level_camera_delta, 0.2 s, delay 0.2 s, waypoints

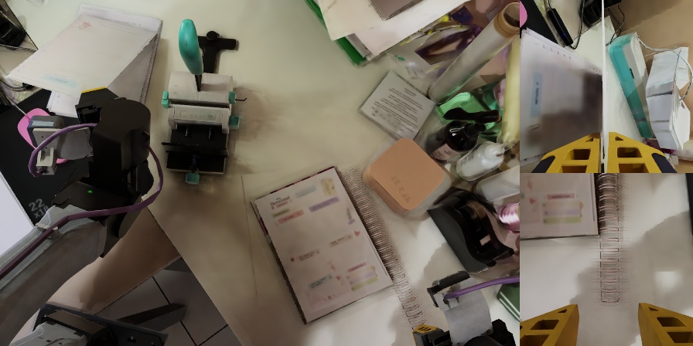R 254 660 -62, -15 93 34, 93 1 37, 37. L -248 633 266, -47 39 79, 9 -87 48, 1. Camera 758, 0 97 23, 100 0 0

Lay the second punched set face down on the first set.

R501500501499500501501 L510503500507492504499
